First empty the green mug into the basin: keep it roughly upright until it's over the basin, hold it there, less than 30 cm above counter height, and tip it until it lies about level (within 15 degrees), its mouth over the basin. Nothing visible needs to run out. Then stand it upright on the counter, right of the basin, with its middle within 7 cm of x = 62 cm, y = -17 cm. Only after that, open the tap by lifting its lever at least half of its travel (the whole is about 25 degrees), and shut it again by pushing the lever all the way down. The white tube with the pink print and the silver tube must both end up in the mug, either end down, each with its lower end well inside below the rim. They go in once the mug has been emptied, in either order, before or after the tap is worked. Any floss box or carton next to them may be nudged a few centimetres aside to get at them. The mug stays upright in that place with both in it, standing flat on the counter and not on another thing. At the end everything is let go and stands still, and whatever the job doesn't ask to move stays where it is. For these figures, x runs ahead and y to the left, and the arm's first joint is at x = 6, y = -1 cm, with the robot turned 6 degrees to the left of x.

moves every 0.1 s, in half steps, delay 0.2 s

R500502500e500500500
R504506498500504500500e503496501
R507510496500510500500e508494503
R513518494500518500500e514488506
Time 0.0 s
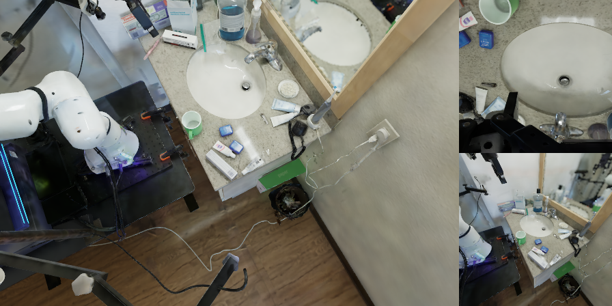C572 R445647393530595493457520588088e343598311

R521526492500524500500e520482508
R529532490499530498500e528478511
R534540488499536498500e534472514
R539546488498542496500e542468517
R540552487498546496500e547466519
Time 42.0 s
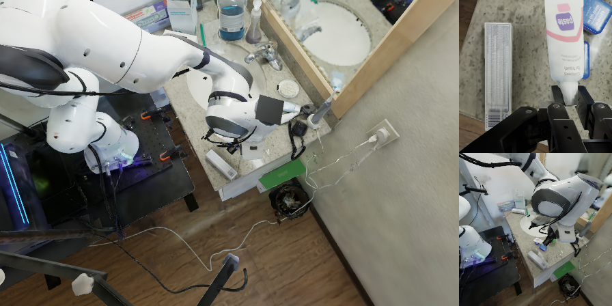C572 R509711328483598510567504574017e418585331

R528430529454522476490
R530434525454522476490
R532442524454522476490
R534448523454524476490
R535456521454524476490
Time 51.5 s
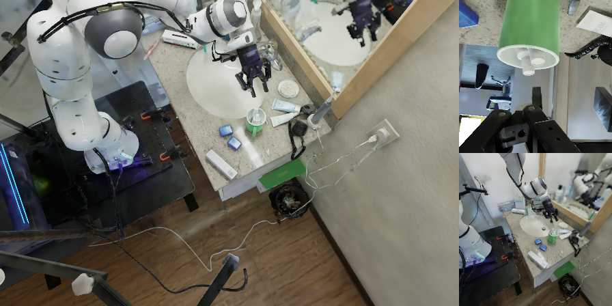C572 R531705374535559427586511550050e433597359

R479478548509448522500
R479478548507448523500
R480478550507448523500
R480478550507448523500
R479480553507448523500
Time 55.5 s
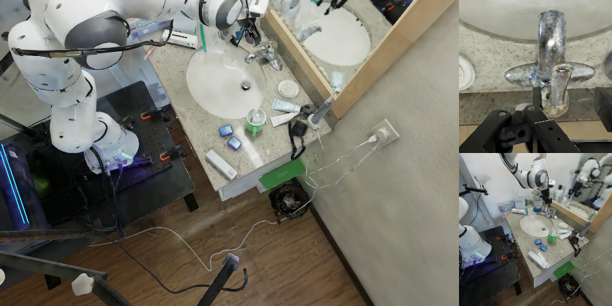C572 R527700433531594514458500591050e430592349

R517548507
R522558509
R528558511
R527552514
R524540517504502494500
R521530516504504494500
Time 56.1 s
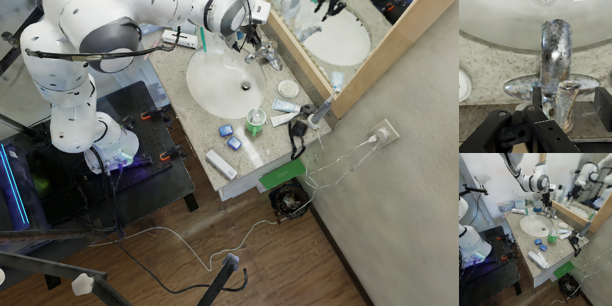C572 R528708433528595513457500590050e435595350

R518516513504504494500
R514506511503504492500
R512500510503502492500
R509498509503502492500
R508500507503502492460
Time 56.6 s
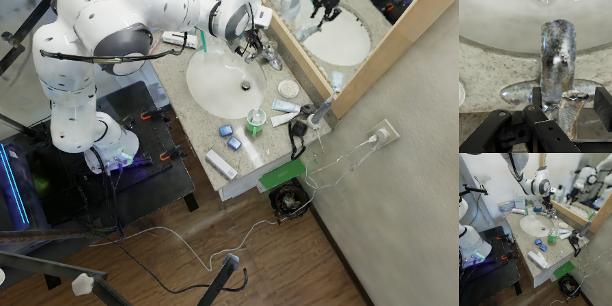C572 R530713434528595514457499590050e439598351

R508500507503502492460
R504502504502502495460
R501502502501502497463
R500502500499502498473
R499502498499500498477
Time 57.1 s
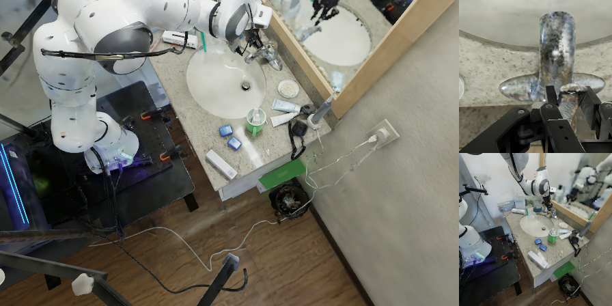C572 R531713435530594514458500591025e439599351

R502496499496500506477
R504490500493500512477
R508482503486500525490
R513472505482498536490
R517466507480498541490
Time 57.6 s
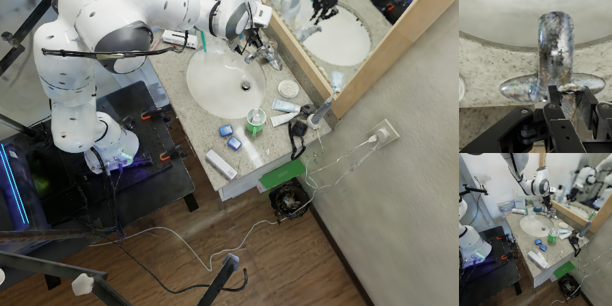C572 R531713435529595513459501591023e439599352

R520466508481496543490
R521468510483496542490
R521470510485496541490
R517478507491496531490
R512486505495496522490
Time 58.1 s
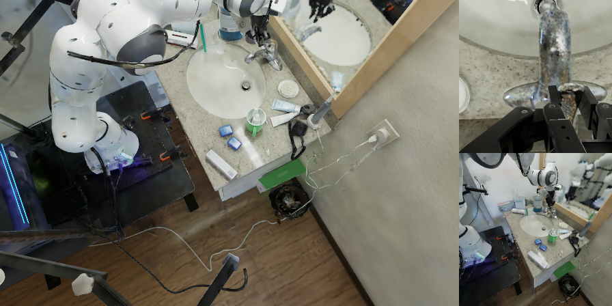C572 R533708436509600500459504591023e445606356

R508490503500496513490
R507494501503496510490
R505494502504496507490
R505494502504496507490
R505496502504496507490
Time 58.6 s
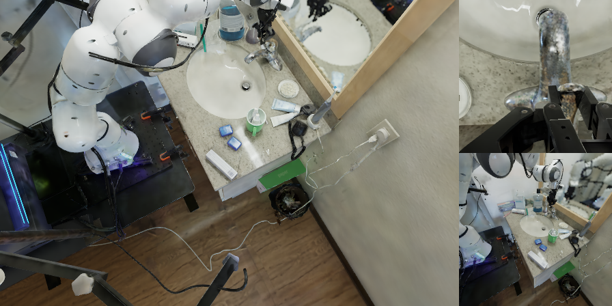C572 R534707437500600495459505591023e449612359

R505496502504496507490
R504496500504496507490
R504496500504496507490
R504496500505496506490
R499502498510496497490
